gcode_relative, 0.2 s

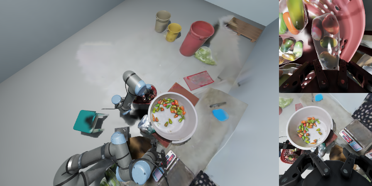R 371 -268 904, 45 -1 -89, 0 -100 0, 88. L 382 255 372, -7 -32 -94, 28 -91 29, 60. Camera 256 -32 1633, 2 30 -95, 100 -9 0

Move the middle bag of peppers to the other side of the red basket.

T2 G91 G1 X21.4 Y-3.8 Z1.8 A-0.8 B0.0 C8.5 S20.9
